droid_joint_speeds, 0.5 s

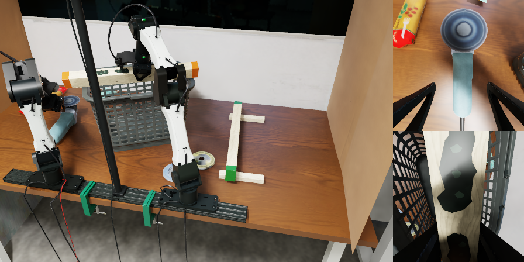R joints 36 116 141 -88 -3 -76, 352 20 314, 33 31 -89, 85 32 42, 38. L joints 34 85 56 -32 17 27, 319 414 132, 55 4 -83, 6 -100 -1, 83. Camera -777 -413 853, 81 14 -56, 18 -98 1

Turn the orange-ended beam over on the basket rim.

[0.00, 0.03, 0.06, -0.02, 0.01, 0.01, 0.26, 0.00, 0.00, -0.01, -0.01, 0.00, 0.00, 0.15]
